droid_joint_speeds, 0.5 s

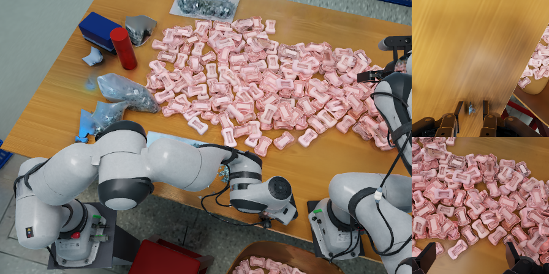R joints -5 -63 -6 -159 -1 123 -10, 348 -530 407, 47 1 -88, 1 -100 0, 90. L joints -78 44 -12 -96 12 138 -13, 16 -201 13, -1 0 -100, -99 -12 1, 28. Camera -227 12 1225, 43 -1 -90, -3 -100 0

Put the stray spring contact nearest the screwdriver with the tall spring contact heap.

[0.00, 0.00, 0.00, 0.00, 0.00, 0.00, 0.00, 0.00, 0.00, 0.01, 0.00, 0.01, 0.00, 0.00, 0.01, 1.00]
